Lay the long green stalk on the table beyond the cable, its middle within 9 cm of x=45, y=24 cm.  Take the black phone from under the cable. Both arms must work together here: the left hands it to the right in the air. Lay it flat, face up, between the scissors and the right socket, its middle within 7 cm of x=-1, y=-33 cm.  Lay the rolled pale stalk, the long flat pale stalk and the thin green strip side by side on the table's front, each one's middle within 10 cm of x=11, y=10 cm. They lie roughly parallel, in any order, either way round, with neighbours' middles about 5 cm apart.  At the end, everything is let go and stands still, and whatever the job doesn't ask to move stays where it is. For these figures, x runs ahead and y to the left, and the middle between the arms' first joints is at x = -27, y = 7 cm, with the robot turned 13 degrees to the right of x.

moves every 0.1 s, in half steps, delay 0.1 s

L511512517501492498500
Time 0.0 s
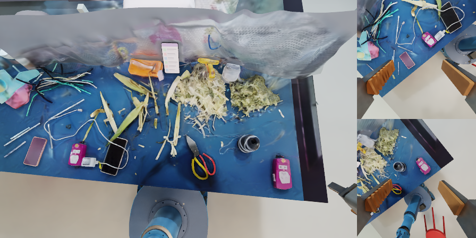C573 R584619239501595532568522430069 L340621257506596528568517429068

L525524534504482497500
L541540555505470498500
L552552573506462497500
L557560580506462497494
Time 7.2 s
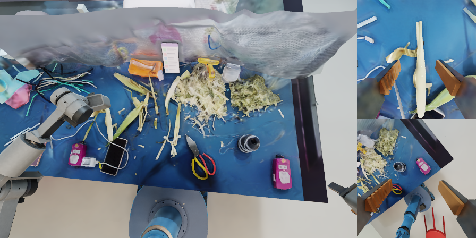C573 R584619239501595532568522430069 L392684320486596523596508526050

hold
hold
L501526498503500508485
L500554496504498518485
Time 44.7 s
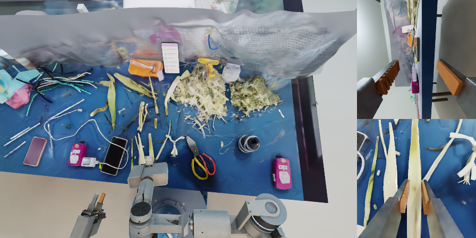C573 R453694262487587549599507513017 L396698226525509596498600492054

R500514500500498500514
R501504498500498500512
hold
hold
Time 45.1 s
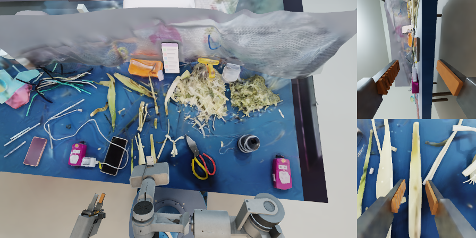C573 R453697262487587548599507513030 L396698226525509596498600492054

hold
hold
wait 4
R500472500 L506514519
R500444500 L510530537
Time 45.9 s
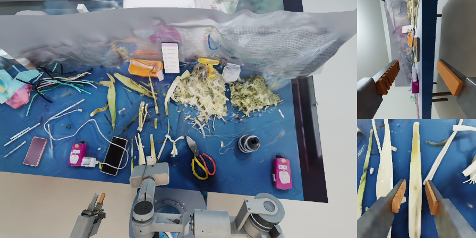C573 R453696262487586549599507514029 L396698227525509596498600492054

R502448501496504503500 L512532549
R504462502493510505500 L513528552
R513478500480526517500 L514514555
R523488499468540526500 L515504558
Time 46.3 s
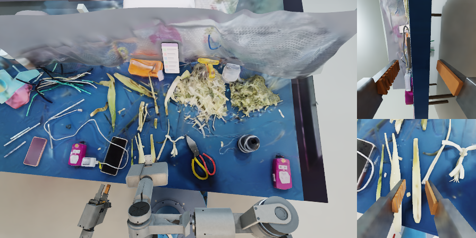C573 R454687261487588545599512507029 L399704236525509596498600492054

R528490499464544526500 L515500558
R526490498464546526500 L514500555
R526490498463548523504 L513500552
R526490498461548522500 L512500549
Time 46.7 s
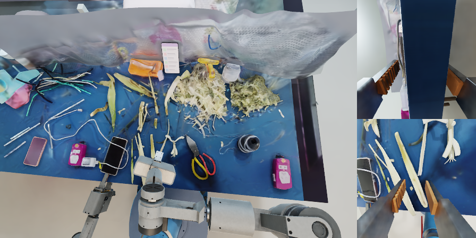C573 R459685260480595525591527469030 L402705248525509596498600492054

R525490495462548521500 L507506526
R527490496460548520500 L502512505
R525488495460546520500 L500510500
R525488495459548517500 L500506500
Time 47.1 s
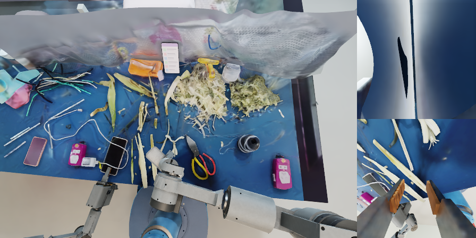C573 R464684259471595505569525432032 L403706253525508596498600492054

R526488493458548516500 L495502479
R524486492456546515500 L491502457
R526486493456544515505 L488502446
R524486492454544514505 L488500446
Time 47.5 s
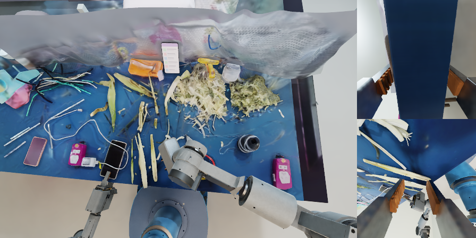C573 R469681257458590487538505408034 L402706247525508596498600492054

R526486493452544513500 L489502449
R525486491451542515500 L489502451
R525486491450540514500 L494502472
R527486492448540513500 L497500492
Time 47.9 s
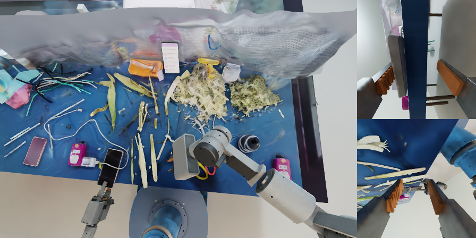C573 R474678255443577473508473404037 L400706237525508596498600492054

R525484491447538515500 L499486502504500500500
R527484492447536515500 L502474505510500498500
R527484492446532517506 L502470505511500497476
R525484491446532517506 L501470507511500497476
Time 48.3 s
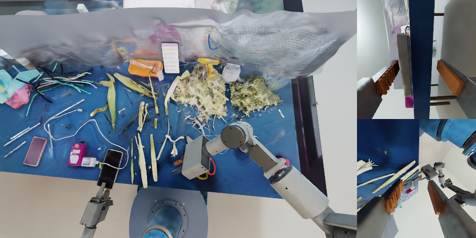C573 R479674253426557464489437423039 L400703237525504597499600496047

R525484491443530518500 L500482504506500497461
R527484492444528520500 L502494501501500498467
R527484492443526522500 L500498500500500500491
R529482493443524522500 L500500500500500500492
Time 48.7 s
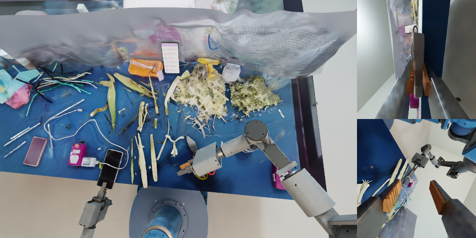C573 R485670251412530463487410459042 L400700238525500597500600499009

R528482494444522525500 L500500500500500500492
R526484493444520525500 L500500500500498500492
R515492497467512515500
R504500500494504503500
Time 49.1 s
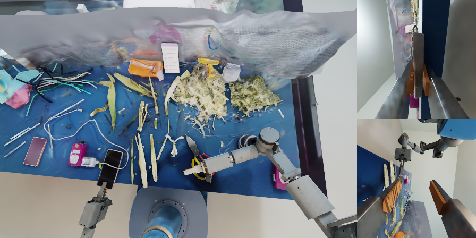C573 R490667250405501470499400498042 L400700238525500597500600500009

hold
hold
hold
L495498475
L490498450
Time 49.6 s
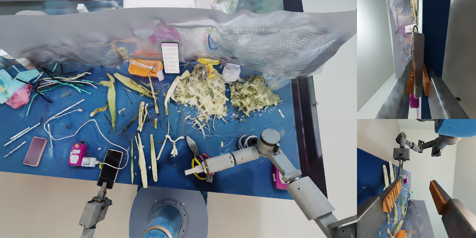C573 R490667250404500471500400500042 L400700237525500597500600500009

L485500426
L482500414
L484482419
L487464430
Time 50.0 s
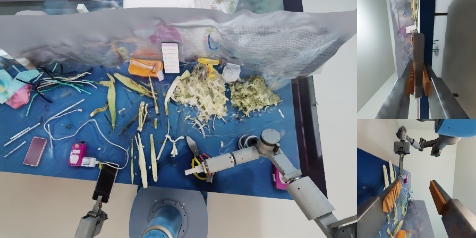C573 R490667250404500471500400500042 L396699222524500597500600500009

L519450469502514496492
L548442503502526492492
L576448524503538490492
L593458533503546490492
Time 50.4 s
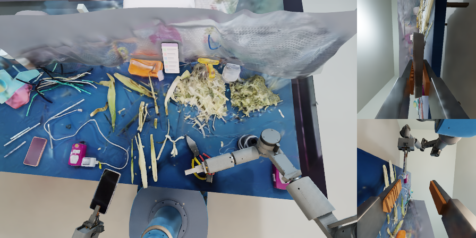C573 R490667250404500471500400500042 L403689217537499593504600500009

L599462536504548493492
L599460536505548496492
L598456533503548499492
L597456531502548501492
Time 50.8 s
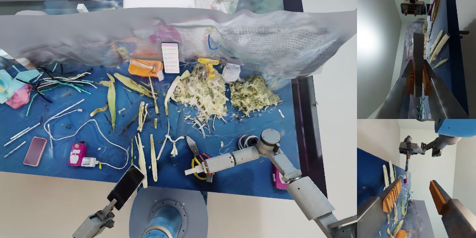C573 R490667250404500471500400500042 L424681224567494574509600499009

L595454530503546506492
L593452529506544510492
L580456524504536509493
L566460521505530512492
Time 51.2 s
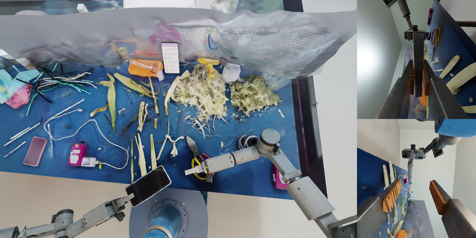C573 R490667250404500471500400500042 L444672230588498548504600498009

L536478510503516508493
L510492503
hold
hold
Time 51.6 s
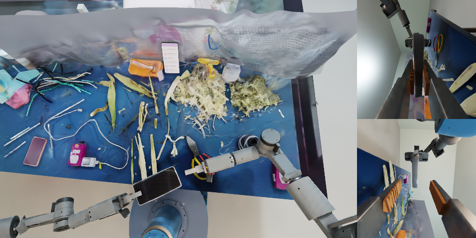C573 R490667250404500471500400500042 L450668232592501539499600500009

hold
R481502492
R464504483
R457502482
R458502485
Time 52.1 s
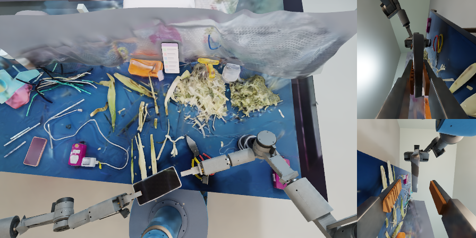C573 R486667248404500472500400500042 L450668232592501539499600500009

R462502487500500500488
R464500488500500500488
R479500493500500500465
R495500497500500500468
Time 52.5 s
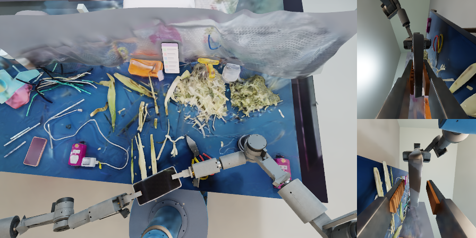C573 R478667246404500472500400499022 L450668232592500539500600500009

R500500500500500500490
R500500500500500500490
R500500500500500500490
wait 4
L498500499500500500522
L498502499500500500522
L471500487500500500514
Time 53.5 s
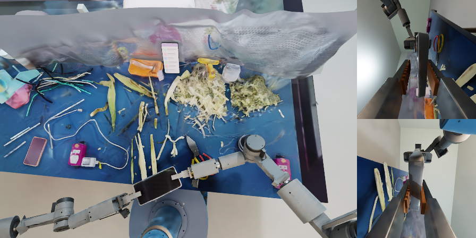C573 R478668245404501472499400499011 L450667232592500539500600500026

L441500475500500500506
R521504491495520513490 L433504473502500501507
R543506482491540525490 L436502475502500501505
R561512478487552525490 L463502485
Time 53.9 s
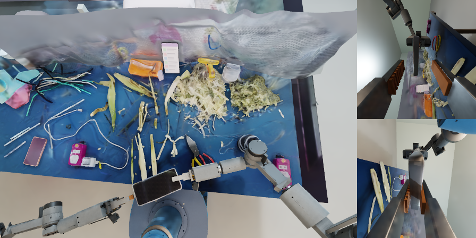C573 R480668244402493481507400500011 L440667228592499538501600500040

R561512474486556522490 L489502494
R562516476485554519490
R560518477484552517490
R556520480488550514490
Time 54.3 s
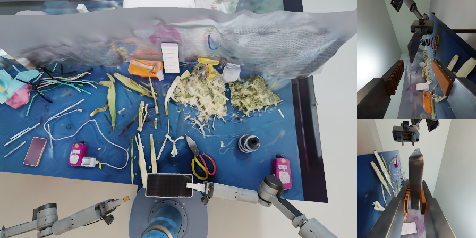C573 R492670239405477521524403501011 L436668227592500539500600500040

R555524482489550512490
R557526482490552511490
R556528484492552507490
R556532484494554503490
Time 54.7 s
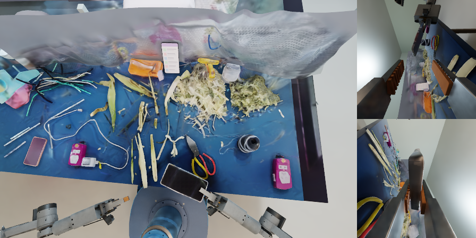C573 R504675235422472557531405495011 L436668227592500539500600500040

R556532484493558501490
R557532482490560497490
R557534482490560493490
R557532482489560490490
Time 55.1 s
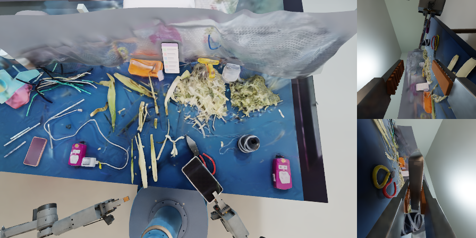C573 R517682233454477586524404487011 L436668226592500539500600500040

R555530482486558488490
R553530481481558488490
R553530481481558488490
R549526480480552487490
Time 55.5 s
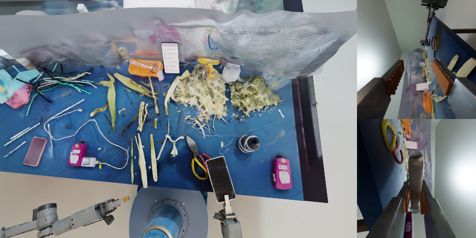C573 R530688229494490599508401490011 L436668226592500539500600500040

R544524480479548489490
R523514487487528495490
R504502497497508501490
hold
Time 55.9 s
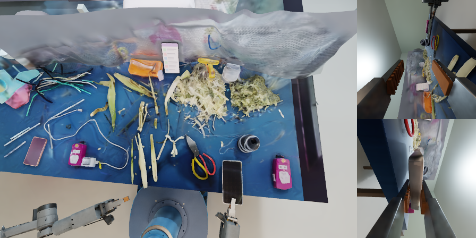C573 R536692226520501598499400501011 L436668226592500539500600500040

hold
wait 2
R499516502
R499534502
R499532502
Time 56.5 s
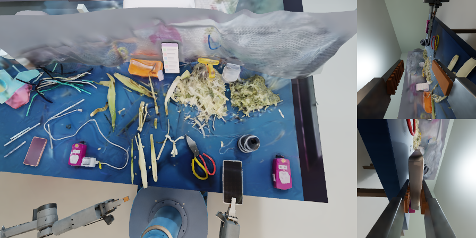C573 R537695226520500598499400500011 L436668226592500539500600500040

R499522502
R499510502500500500515
R499502502500500500515
R500500500500500500505
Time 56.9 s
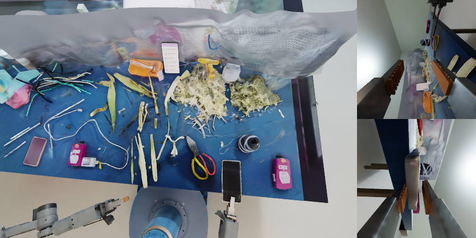C573 R537699226520500598499400500023 L436668226592500539500600500040

hold
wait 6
R499500472
R496498444
R496484460
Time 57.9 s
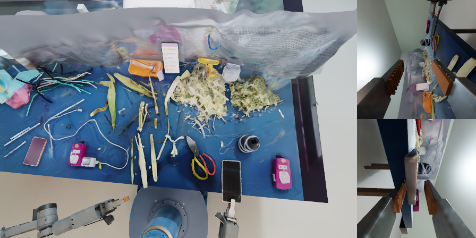C573 R537698223520500598499400500026 L436668226592500539500600500040

R499468486
R501478516
R504494536
R504500543
